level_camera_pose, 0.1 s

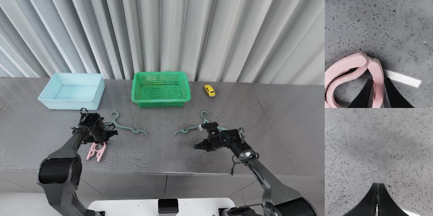R 221 724 339, -16 95 27, 97 10 23, 0. L -293 774 383, 0 100 -1, 94 0 35, 11. Camera 788, 1 78 63, 100 -2 0
R555681335484595527597510523000 L427694346500600499594500535011

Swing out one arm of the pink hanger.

L427690345500600498593501536000
